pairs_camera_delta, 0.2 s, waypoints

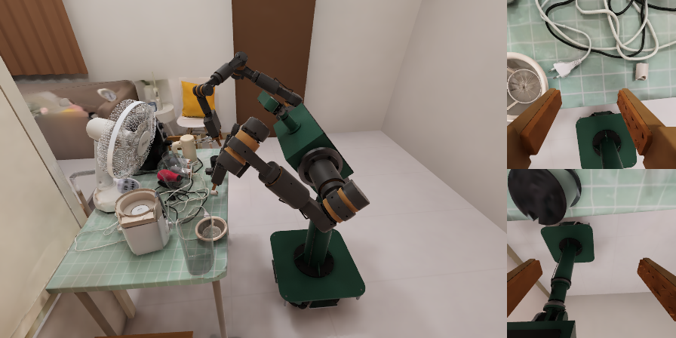R -177 -152 1316, 31 78 54, -2 -57 82, 72. L -168 67 1072, -35 77 54, 4 -56 82, 40. Base. Head 8 52. Camera 808, 0 -83 -56

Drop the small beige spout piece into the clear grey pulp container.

R: position x=+0 y=+0 z=+0 rotation rx=-0.1 ry=-0.1 rz=-0.1 grip=-1 | L: position x=+1 y=-4 z=+97 rotation rx=-0.4 ry=+1.2 rz=+0.2 grip=-1 | base forward=+0 left=+0 turn_left=+0.0 | head pan=+0.0 tilt=-0.1
